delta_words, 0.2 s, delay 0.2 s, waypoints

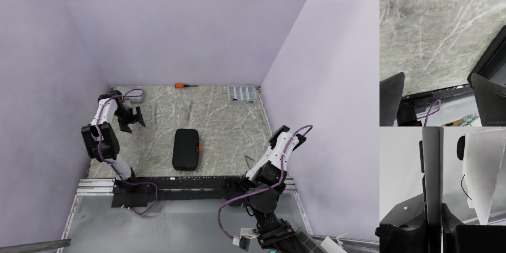R 312 556 -74, 38 12 -92, 32 91 26, 9. L -288 828 485, 34 93 12, 90 -36 27, 88. Camera 955, 2 86 51, 100 -2 0

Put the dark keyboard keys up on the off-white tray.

R right 4 down 6 away 1 tipaway 1 ccw 2 tipright 1 close 9 L right 0 cw 1 open 1
